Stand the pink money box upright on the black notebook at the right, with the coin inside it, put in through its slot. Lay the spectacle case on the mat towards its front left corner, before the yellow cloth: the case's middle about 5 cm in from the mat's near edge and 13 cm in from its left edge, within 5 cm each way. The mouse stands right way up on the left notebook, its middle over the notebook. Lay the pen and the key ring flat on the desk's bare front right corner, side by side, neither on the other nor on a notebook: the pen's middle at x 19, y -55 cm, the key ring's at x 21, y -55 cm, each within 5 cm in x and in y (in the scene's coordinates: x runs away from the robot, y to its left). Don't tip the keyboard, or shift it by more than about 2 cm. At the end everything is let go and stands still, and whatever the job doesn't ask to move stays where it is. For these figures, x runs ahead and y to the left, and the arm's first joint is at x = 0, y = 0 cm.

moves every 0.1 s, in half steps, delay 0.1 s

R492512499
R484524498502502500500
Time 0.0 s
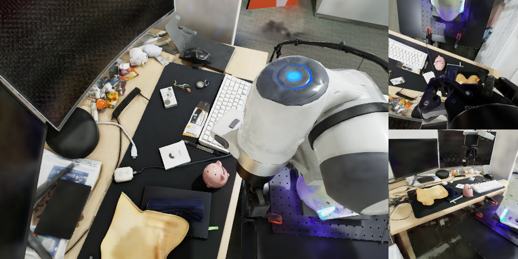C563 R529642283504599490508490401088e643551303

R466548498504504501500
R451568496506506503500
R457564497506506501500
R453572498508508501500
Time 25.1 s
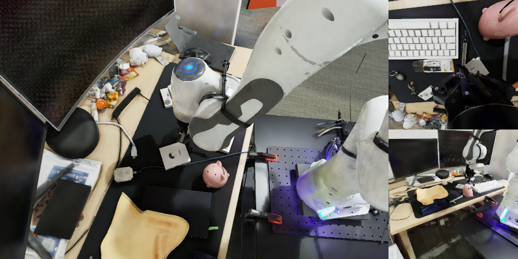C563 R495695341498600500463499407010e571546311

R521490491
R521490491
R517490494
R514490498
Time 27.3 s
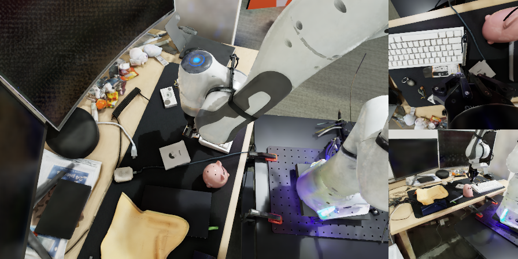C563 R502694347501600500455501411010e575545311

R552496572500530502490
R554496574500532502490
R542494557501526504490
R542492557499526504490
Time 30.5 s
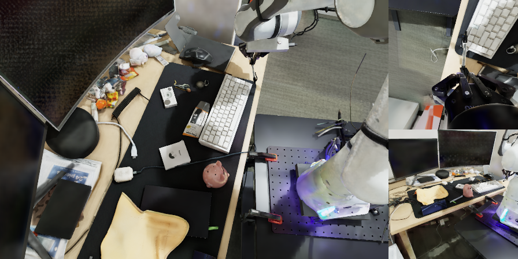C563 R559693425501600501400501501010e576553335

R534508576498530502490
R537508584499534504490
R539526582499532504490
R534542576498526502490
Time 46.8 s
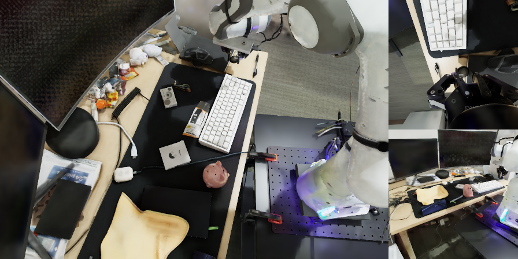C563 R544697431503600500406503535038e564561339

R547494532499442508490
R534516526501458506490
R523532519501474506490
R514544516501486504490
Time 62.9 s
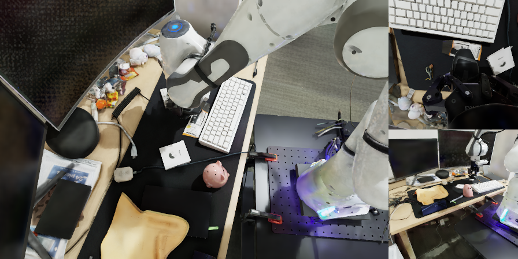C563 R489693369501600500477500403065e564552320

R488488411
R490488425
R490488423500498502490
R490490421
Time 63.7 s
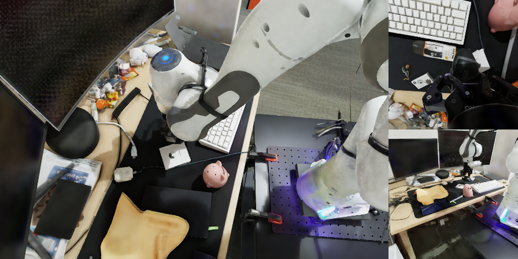C563 R485693344501600499480499402065e565550313

R487488413502498502490
R489488427
R488490423
R488490421
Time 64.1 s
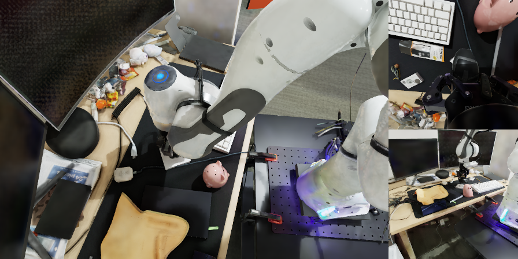C563 R482693332502600500481500402065e565549309

R487490415501498504490
R489490429
R491490427
R490490423
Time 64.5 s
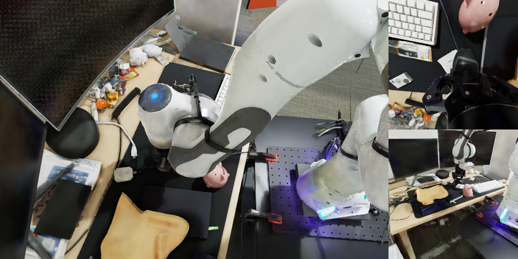C563 R480694319501600500482500402065e565549306

R491492414501498504490
R493492428
R507494427
R521496427
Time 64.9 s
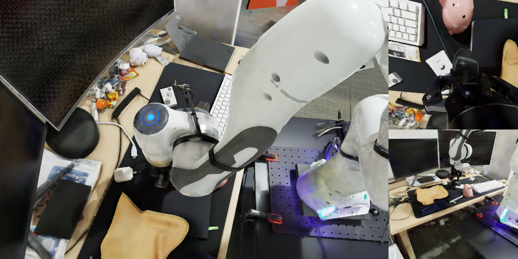C563 R479694307501600500483501401065e565549303

R532498419
R530494434
R535502441
R534508453
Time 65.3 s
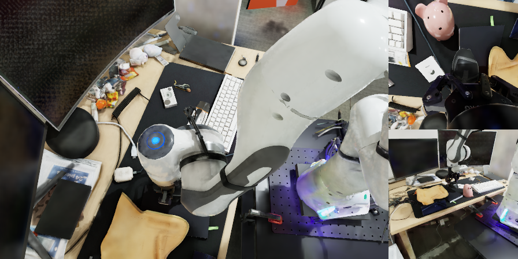C563 R483695296501600500483501401065e565548300

R535514461
R532514468
R521516479
R513516488
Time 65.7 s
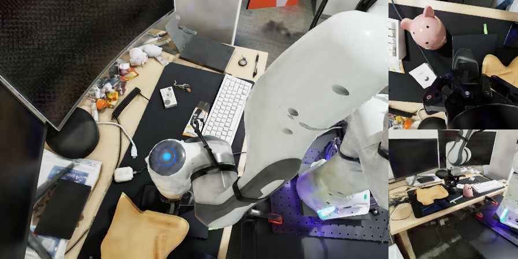C563 R489698290501600501483501401065e566548299

R505518495
R502520498
R500518498
R496518499
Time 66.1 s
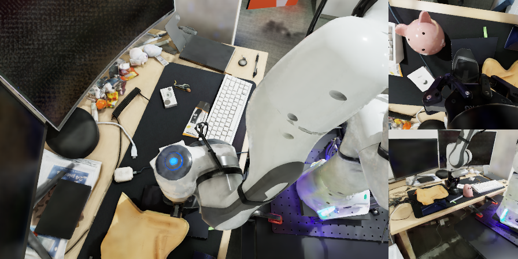C563 R490701290501600501483501401065e565548298

R494520499
R494520501
R494518501
R492514501
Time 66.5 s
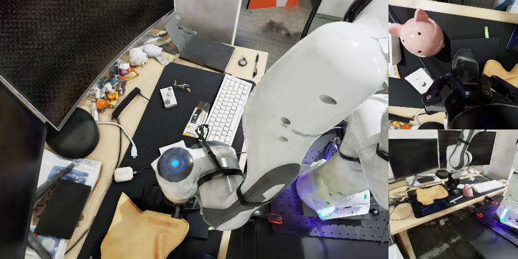C563 R490703290500600501483501401065e564549298

R492508503
R490504503
R490502503
R490502503
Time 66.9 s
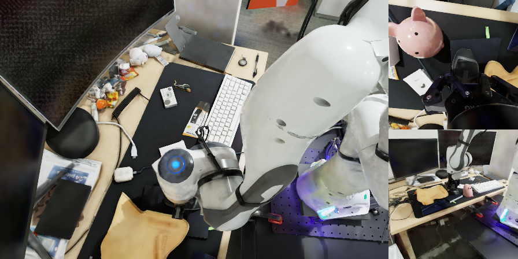C563 R491704289500600500483500401065e562550298

R492502503
R494502503
R494502501
R496500501
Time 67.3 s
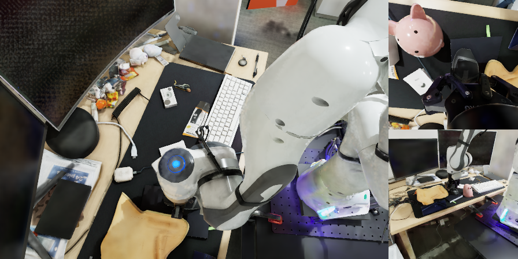C563 R490704290500600500483500401065e562550298

R496500501
hold
hold
hold
hold
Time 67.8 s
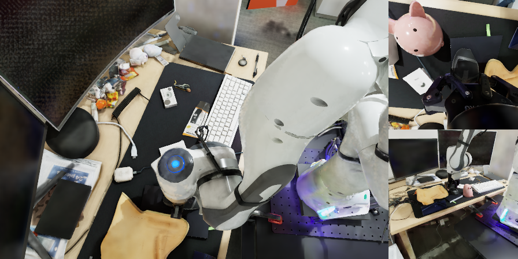C563 R489704290499600500483500401065e562550298

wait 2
R500500500500500498515
R500500500500500498515
R500500500500500498515
R502500500500500498510
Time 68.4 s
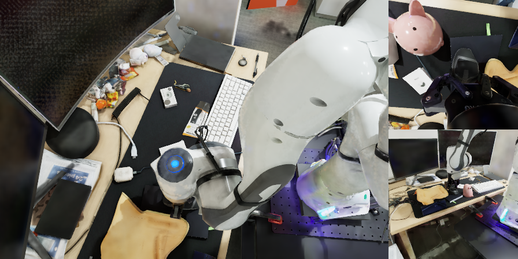C563 R489704290499600500483500401079e562550298

R504500499
R506500499
R506500499
R504500499
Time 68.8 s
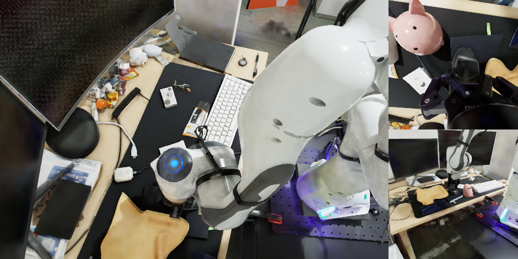C563 R489704290500600500483500402080e562550298

hold
hold
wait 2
R500482498
R500466498
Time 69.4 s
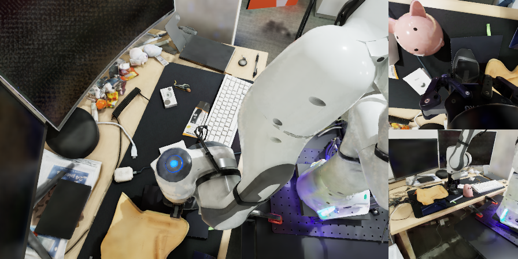C563 R489704290500600500483500401080e562550298

R500432500
R502400500
R501396522498492502460
R498402547498486502460
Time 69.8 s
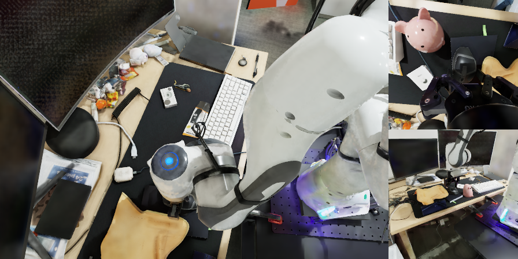C563 R488698290501600501483501401079e566548299

R497442571498480502460
R495482585498478502468
R494512592498476500477
R497518567498482500487
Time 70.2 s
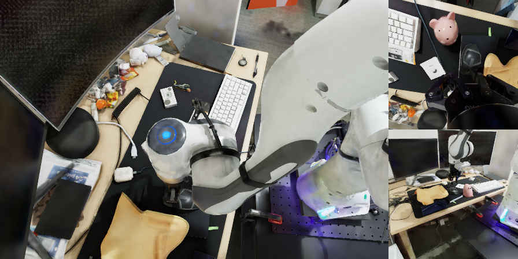C563 R487689302500600501494501400040e573545301

R488520566498480500495
R479518569496478502500
R474516576496476502500
R471514588497474504500
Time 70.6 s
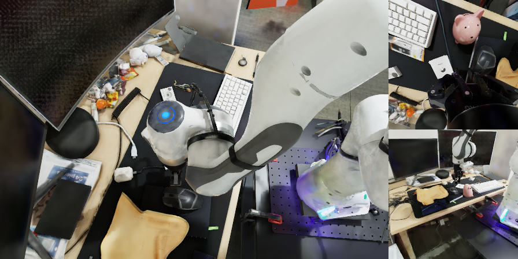C563 R487690311502600501503501400035e572545303

R472512594499472504500
R470510595499470504500
R474508568499478504500
R474508568498478502500
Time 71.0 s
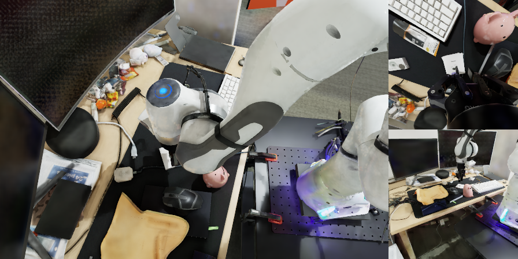C563 R484691326501600501518500402035e568547308

R475506572498476502500
R475506584498474502500
R481506569498480500500
R481506573498480500500
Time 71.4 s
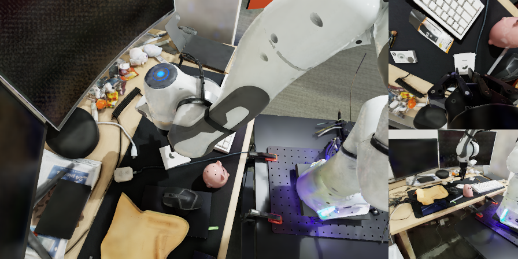C563 R481691337500600500529500404035e566549311

R477506576498478500500
R475506586498474500500
R478506567498480500500
R479506571498480500500
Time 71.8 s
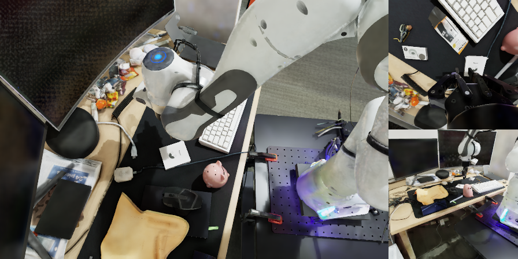C563 R479691349501600500539500408035e564551315

R477506576498478502500
R475506586498474502500
R479506569498480502500
R477510572500476500500
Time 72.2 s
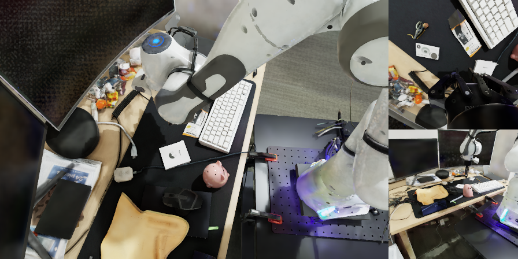C563 R477691360500600500549500413035e561553319

R477512572500472500500
R475510570498472500500
R477512570498478500500
R478514563498482500500
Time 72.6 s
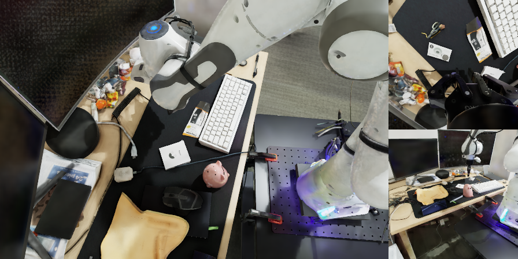C563 R476692370501600500559500419035e559556323

R478516551498486502500
R479516539498488502500
R482514529498492502500
R483512522498494502500
